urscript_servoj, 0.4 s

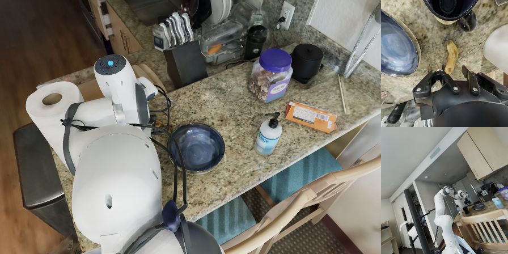R joints 12 14 4 -106 -5 133 18, 650 166 77, 20 0 -98, 2 100 1, 56. Camera 127 -25 788, 61 2 -79, 3 -100 0
servoj([0.2031, 0.2491, 0.0629, -1.8583, -0.0836, 2.3143, 0.3178])
rq_move(95)

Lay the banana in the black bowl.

servoj([0.2093, 0.2705, 0.0565, -1.8492, -0.0957, 2.3285, 0.3433])
